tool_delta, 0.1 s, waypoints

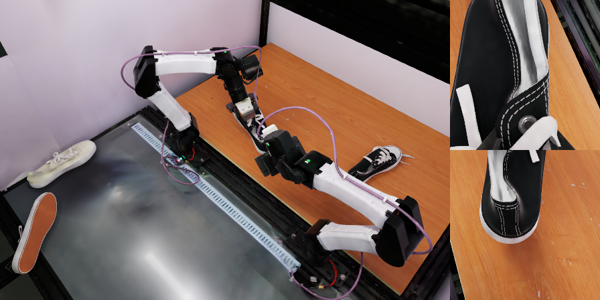R 159 828 691, -5 59 81, 87 -37 33, 88. L 87 857 842, 38 84 -39, -90 23 -38, 20. Camera 1026, 0 76 64, 100 0 0

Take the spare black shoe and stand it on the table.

R507500495498506505501 L522487496508509511480
